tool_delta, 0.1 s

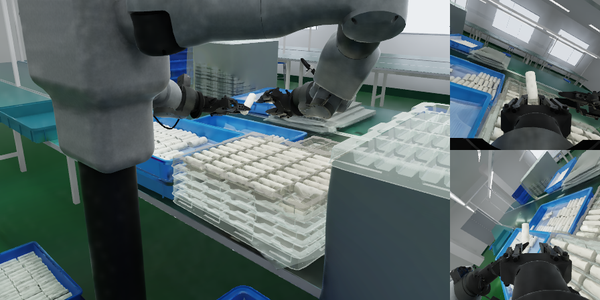R 116 275 1177, -46 28 84, 69 71 14, 45. L 64 298 1224, 81 25 53, 58 -43 -69, 26. Camera 567, 0 33 94, 100 0 0

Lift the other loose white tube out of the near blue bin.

R504496514502502502501 L493511500499501499482
